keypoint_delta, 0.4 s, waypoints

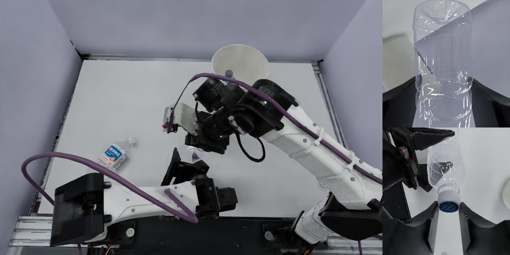R 44 536 235, -44 89 11, 9 -7 99, 29. L -16 643 239, -28 58 76, -88 -48 5, 61. Camera 799, 1 88 47, 100 -1 0

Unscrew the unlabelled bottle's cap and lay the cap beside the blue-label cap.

R510476496501497526493500470 L501499499536517501465478505
